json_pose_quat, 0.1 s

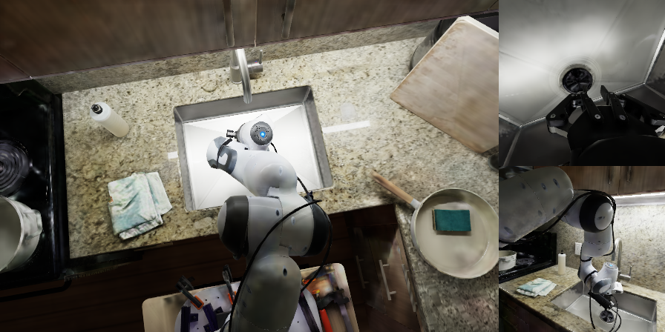R 657 -103 -95, 29 14 -95, 24 95 22, 37. Camera 276 -63 1115, 21 -4 -98, -18 -98 0
{"arm": {"position": [0.657, -0.103, -0.095], "rotation": [0.137, 0.137, 0.977, 0.093], "gripper": 0.037}}

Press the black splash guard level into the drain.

{"arm": {"position": [0.656, -0.103, -0.098], "rotation": [0.137, 0.138, 0.977, 0.093]}}
